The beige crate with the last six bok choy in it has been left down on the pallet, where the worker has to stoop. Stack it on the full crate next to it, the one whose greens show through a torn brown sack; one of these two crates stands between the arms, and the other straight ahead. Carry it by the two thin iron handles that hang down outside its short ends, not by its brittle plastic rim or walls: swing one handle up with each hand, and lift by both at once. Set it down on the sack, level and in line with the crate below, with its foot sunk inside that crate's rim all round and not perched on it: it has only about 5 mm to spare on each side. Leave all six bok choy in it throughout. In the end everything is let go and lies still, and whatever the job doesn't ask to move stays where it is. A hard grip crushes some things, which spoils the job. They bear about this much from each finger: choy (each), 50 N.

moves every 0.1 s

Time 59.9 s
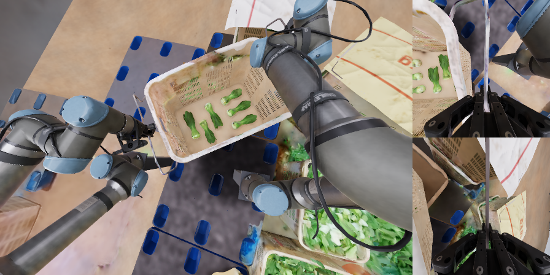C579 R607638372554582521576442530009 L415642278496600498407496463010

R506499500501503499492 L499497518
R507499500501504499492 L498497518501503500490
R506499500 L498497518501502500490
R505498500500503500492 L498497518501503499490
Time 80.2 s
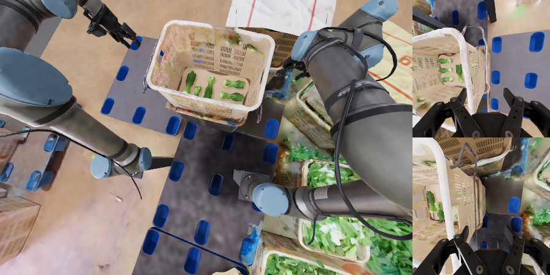C579 R593654357476597506593525471087 L386639404530595492409531528088

R502485500499500495500 L498487499501500505500
R501491500499500497500 L499493499
R500497499
L500502499
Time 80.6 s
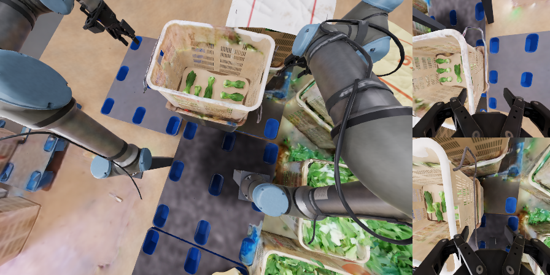C579 R593651357479598505593521471087 L386636404527596493408528529088

L499502499
L499502499
L499502499
L500502500
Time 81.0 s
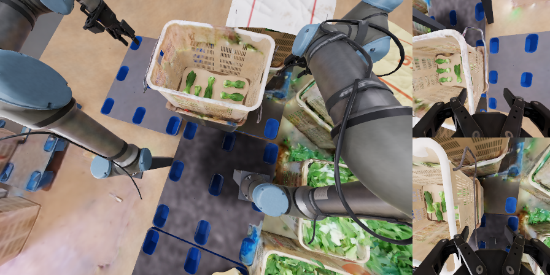C579 R593651357479598505593521471087 L386636404527596493408527529088

hold
hold
hold
hold
